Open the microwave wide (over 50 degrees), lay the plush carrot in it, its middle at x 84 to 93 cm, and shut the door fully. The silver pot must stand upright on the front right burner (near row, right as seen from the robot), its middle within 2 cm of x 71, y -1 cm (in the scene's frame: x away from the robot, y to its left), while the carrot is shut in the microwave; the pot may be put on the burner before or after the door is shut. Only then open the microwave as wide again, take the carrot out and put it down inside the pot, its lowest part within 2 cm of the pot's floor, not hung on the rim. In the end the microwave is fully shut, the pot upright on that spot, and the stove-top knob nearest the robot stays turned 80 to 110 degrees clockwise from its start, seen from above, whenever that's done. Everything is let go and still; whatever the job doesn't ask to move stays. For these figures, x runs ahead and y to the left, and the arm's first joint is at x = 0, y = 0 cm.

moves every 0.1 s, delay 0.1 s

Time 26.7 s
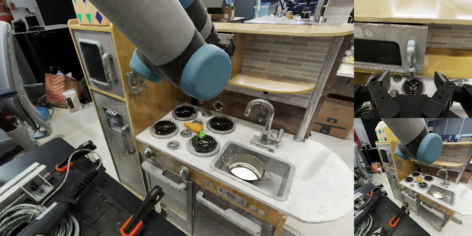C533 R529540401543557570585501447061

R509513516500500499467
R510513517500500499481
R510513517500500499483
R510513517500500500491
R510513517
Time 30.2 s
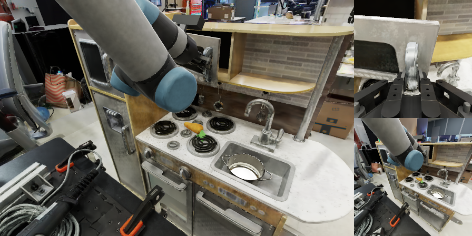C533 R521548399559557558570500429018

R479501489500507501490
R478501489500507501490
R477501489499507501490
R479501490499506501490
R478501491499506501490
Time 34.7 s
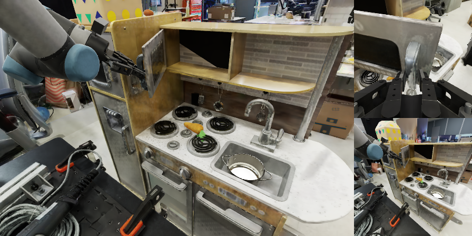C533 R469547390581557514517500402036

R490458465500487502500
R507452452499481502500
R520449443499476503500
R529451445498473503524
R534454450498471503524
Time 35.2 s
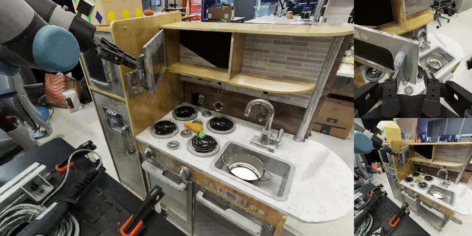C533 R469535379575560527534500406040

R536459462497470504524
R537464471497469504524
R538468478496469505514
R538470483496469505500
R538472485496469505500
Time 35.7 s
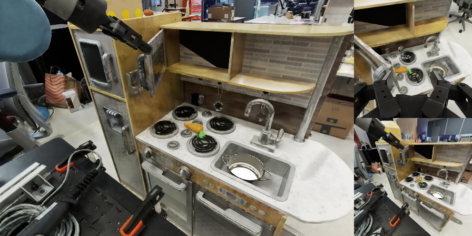C533 R480524369560565546561499421064

R538472486496470506500
R529477489497477504500
R520483492498484503500
R512489494499491501500
R506493496500496500500
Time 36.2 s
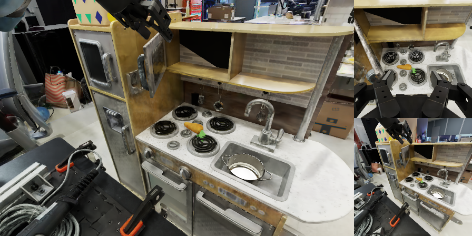C533 R489518366544570557579500439064

R503496498
R502497498
R501498499
R501498499
hold
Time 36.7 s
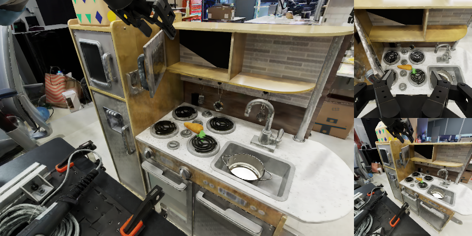C533 R490517366543569558580500440064

hold
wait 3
R500502502499499501500
R503505505498497501500
R507509510497493501500
R512516517495489502500
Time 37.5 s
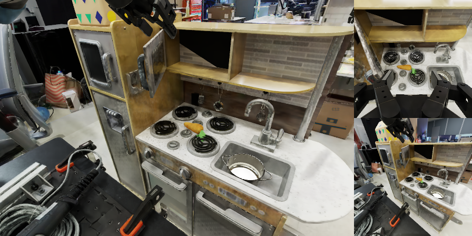C533 R491517367542570558581500442064

R517522524493484503500
R522530530492480504500
R527537535491475504500
R531545539491471505500
R533552543492468505500
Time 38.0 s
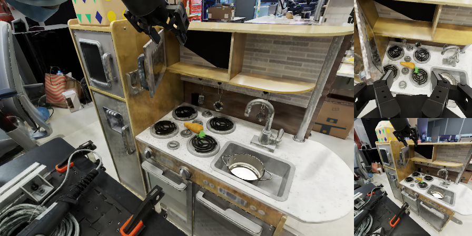C533 R497526376527576559592498460064

R535559545493465506500
R536566547495463506500
R536573547498462507500
R535579547501461507500
R533584546504461508500
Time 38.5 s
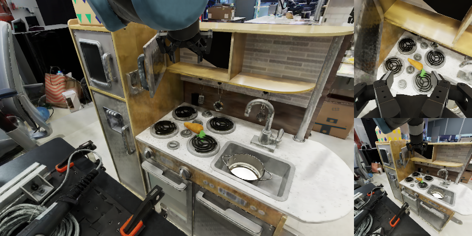C533 R507543388502580560600503494064

R531588544507462508500
R529591541510464508500
R526593538512466507500
R523593534515469507500
R519593531516471507500
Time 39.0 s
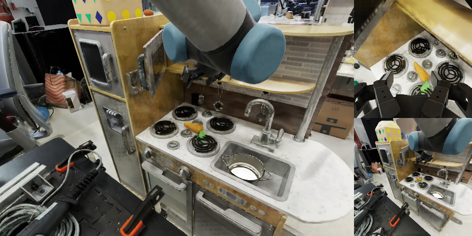C533 R517571402470573562593509535064

R516590527518475506500
R512587523518478506500
R509582520518481505500
R507576516517484505500
R505568513515487504500
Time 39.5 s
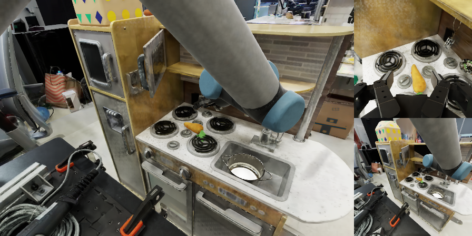C533 R520594409453560564583506556064

R503558510513490503500
R502547507511493503500
R501535504508496502500
R500524502505498502500
R500515501503499501500
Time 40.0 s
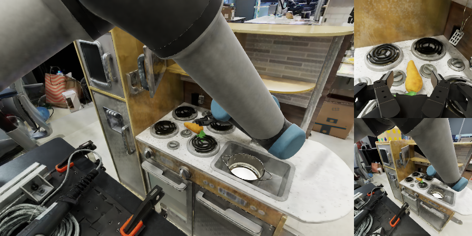C533 R522608412446551566578501563064

R499509500
R499506499
R499504499
R499504499
R499503499
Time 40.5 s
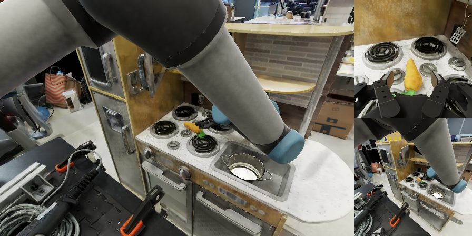C533 R521610412445550567577500563064

R499503499
hold
hold
hold
hold
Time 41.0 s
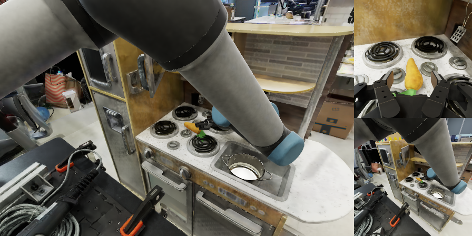C533 R521610412445550567577500563064

hold
R498504503500500500492
R496508506500500500492
R494511509500500500492
R492514511
R491516513
R491516514
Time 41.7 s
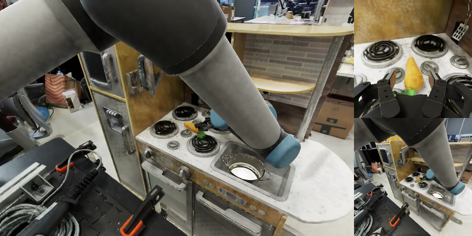C533 R520613413445550567578500563056

R491516514
R491517515
R491515513
R493513511
R494512510
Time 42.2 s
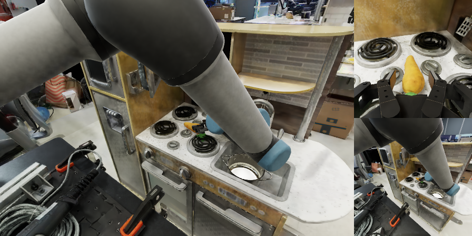C533 R518619416445550567578500563056

R495512508
R495512507
R496509506500500500460
R497505505500500500460
R498502504500500500460
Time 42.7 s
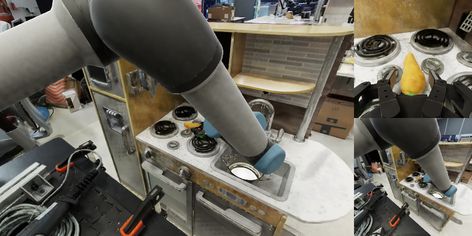C533 R517622418445550567578500563051

R498501504
R499500503500500500460
R499500503500500500468
R499499503500499500468
R499499502500499500468
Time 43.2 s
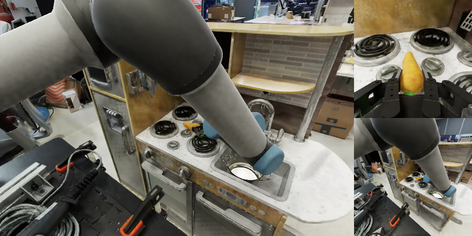C533 R516622418445550567578501563032

hold
hold
hold
hold
R500499499
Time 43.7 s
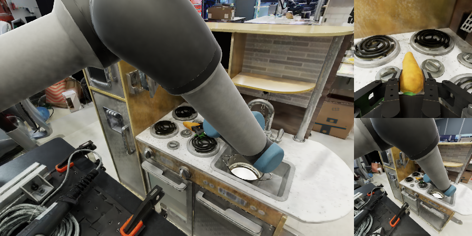C533 R516622419445550567577501563032

R500496499
R502479497501501500490
R503462494
R496442492503506501490
R488426491505511502490
R479417491507516504490
R482432493506514504490
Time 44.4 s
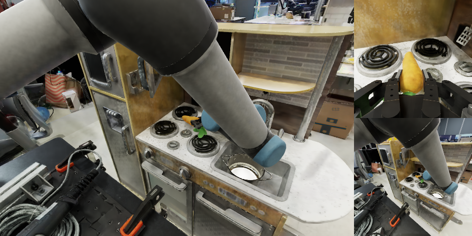C533 R514609417448548571580500559032

R477430493508516504490
R477426496509516505490
R475418499511518505490
R477410505512517506490
R483428505510513505490
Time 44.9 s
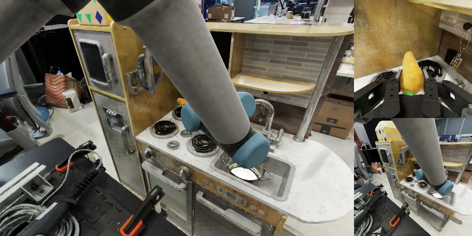C533 R507587417459539583590500544032

R484425509511512505490
R486423513512511505490
R487416518513512505490
R490432515511509504490
R492450510508506503490
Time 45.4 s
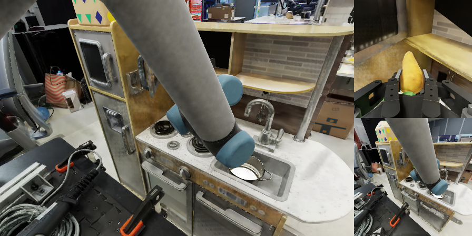C533 R504565421469527591595500532032

R494469505505503501490
R496482502503502501490
R498490501
R499493501
R499495501
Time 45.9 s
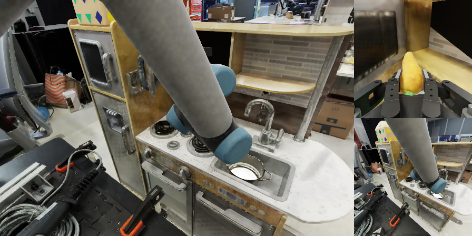C533 R502558422471522593596501529032

R500497500
hold
hold
hold
hold
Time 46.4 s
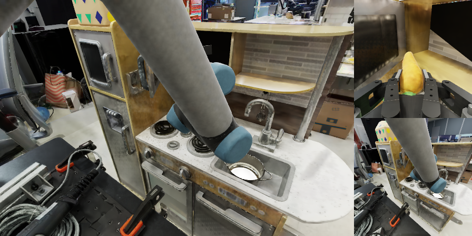C533 R502557422471522593596500529032

hold
hold
R502501506
R503501512
R504501517
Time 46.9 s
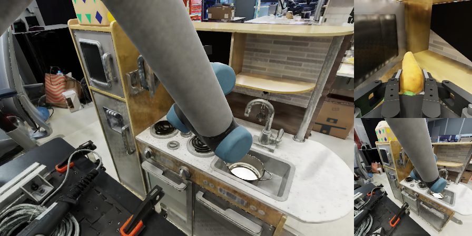C533 R502557423471522593596500529032

R503502519
R503503521
R503503522
R503503523
R503503522
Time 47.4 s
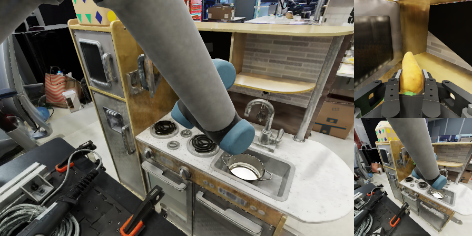C533 R504557429471522593596500529032

R503504522
R503504523
R503504524
R503504522
R503504523
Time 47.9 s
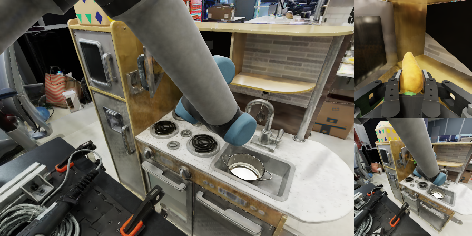C533 R505556435471522593596500529032

R503504523
R503504524
R503505522
R503505522
R503505523
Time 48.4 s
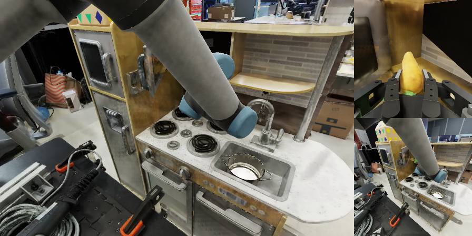C533 R506556442472522593596500529032

R503505524
R503505522
R503505522
R503505523
R503505524
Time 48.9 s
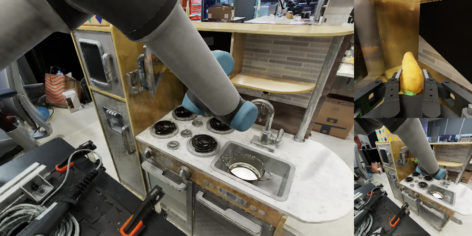C533 R508556448472522593596500529032

R503505522
R503505522
R503505523
R503505524
R503505522
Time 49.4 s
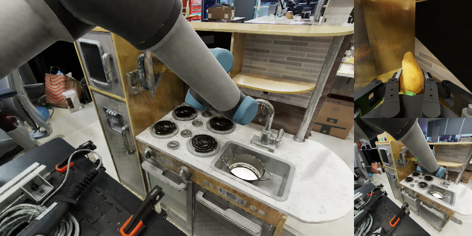C533 R509556455472522593596500529032

R503506522
R503507523
R502507519
R501509514
R500512509
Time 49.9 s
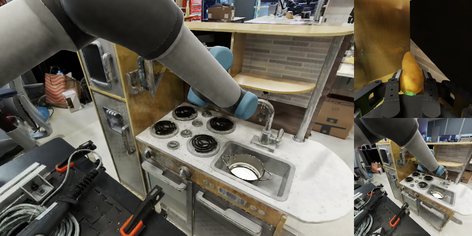C533 R510556461472522593596500529032

R500511505499500500518
R499511503499500500518
R499508502499500500524
R499506501499500501525
R500505495499500501523
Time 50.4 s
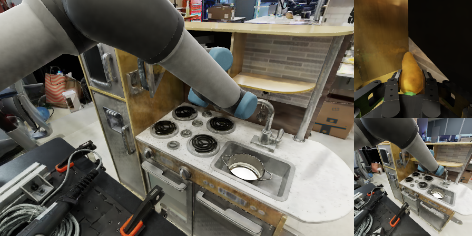C533 R511558462472522593596499529048

R502504490500500501509
R504503484
R505502483
R506501481
R507500479
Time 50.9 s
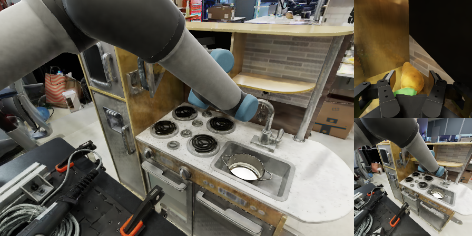C533 R511559459471522593596500530057

R507500478
R506499480
R505499479
R503499478
R502499476
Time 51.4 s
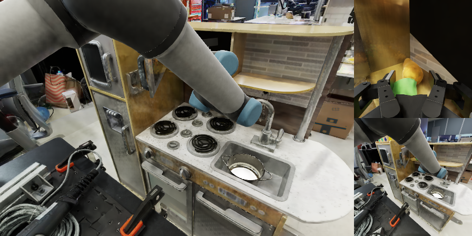C533 R512558453471522593596500530057

R501499479
R499499478
R498499478
R496499477
R497500480
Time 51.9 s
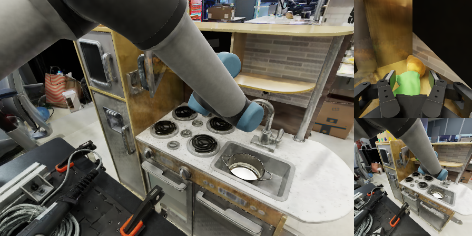C533 R512558447471522593596500530057

R496500479
R496499478
R495499477
R496499479
R496490473496504499460
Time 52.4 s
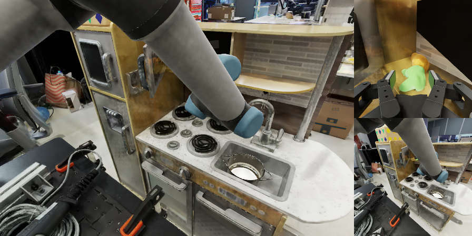C533 R510558441471522593596500530057

R496481466492509498460
R495470456487514497460
R493462449484518497490
R490460448481520498460
R487459450480521499468
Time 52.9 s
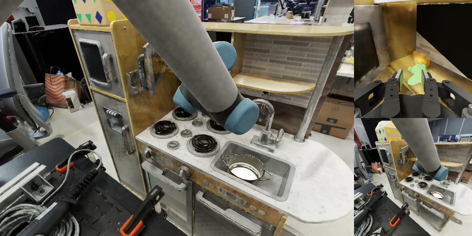C533 R509550430483533593598501518019

R484462456479522500481
R482465462478522501484
R479467468478522502491
R477469472478522503500
R476470474478522503500
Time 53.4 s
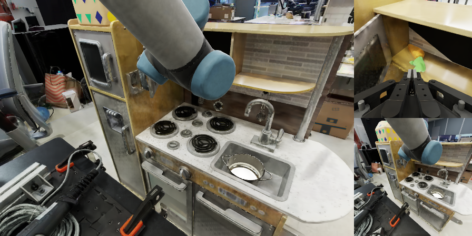C533 R504538418503553585600502495001

R475470476478522503500
R474470476478522503500
R474470477478522504499
R467468479479522504499
R460466481479522505499
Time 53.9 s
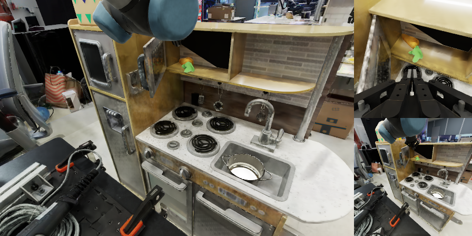C533 R496528411519573566595502470001

R462470487483517504499
R466475492488513503499
R471480496492509502499
R474483499494507502499
R476485501496506502499
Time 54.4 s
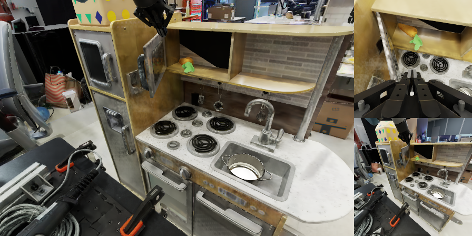C533 R486522408524581553591501458001

R477486502496505502499
R479487502497505501499
R482489502497504501499
R484490502498504501499
R485491503498504501499
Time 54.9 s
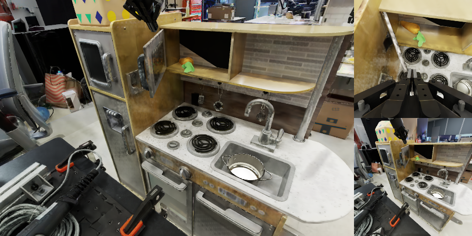C533 R480518408525584549589500454001

R486492503498503501499
R487492503498503501499
R487493502498503501499
R489493502499503501499
R490494502
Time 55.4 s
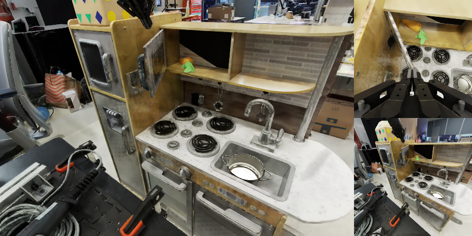C533 R476516409525585546587500451001

R491494502499502500499
R491494502
R492495502499502500499
R493495502
R494496502
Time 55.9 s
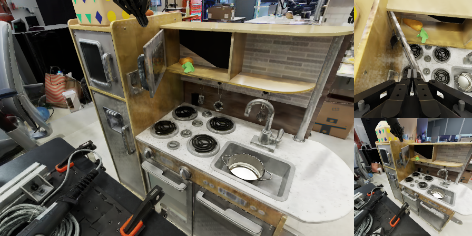C533 R473515409526586545587500450001

R495496502
R495496502500501501499
R495497502
R496497501499501501499
R496497501
